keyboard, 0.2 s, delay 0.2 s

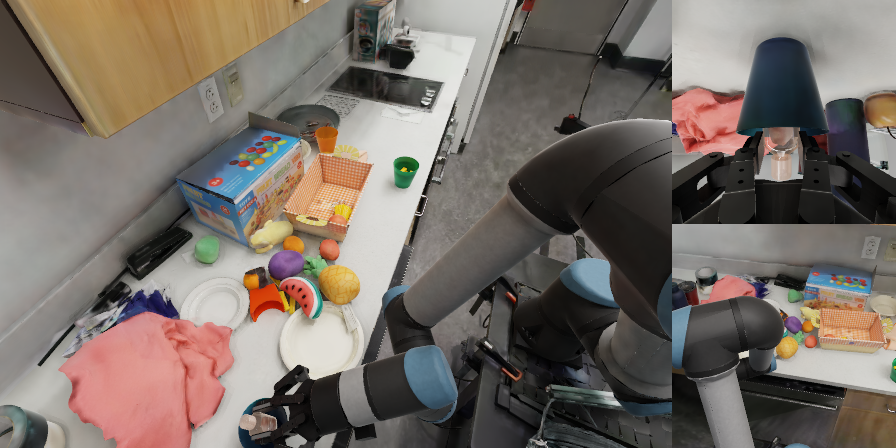R -115 590 102, -88 47 -11, 13 0 -99, 30. Camera 685, 0 74 67, 100 0 0

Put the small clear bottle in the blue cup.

> z14
